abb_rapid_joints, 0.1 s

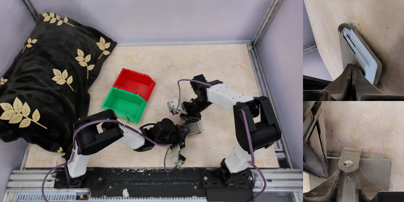R joints 19 95 56 -48 -35 -81, 243 -148 53, -15 57 -81, 98 20 -4, 13. L joints -67 118 50 37 12 97, 202 -157 34, 15 -85 -51, -9 50 -86, 0. Camera -161 -34 953, 49 4 -87, 0 -100 -4
T_ROB_R: MoveAbsJ [19.1,95.1,56.2,-47.6,-35.2,-81.1], vmax, fine, tool0;
T_ROB_R: g_MoveTo 13.5;
T_ROB_L: MoveAbsJ [-66.6,117.9,49.6,36.9,11.6,97.2], vmax, fine, tool0;
T_ROB_L: g_MoveTo 0.0;

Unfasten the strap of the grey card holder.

T_ROB_R: MoveAbsJ [18.0,97.4,56.1,-45.6,-42.5,-85.3], vmax, fine, tool0;
T_ROB_R: g_MoveTo 0.0;
T_ROB_L: MoveAbsJ [-66.7,117.9,49.7,35.0,10.6,97.4], vmax, fine, tool0;
T_ROB_L: g_MoveTo 0.2;
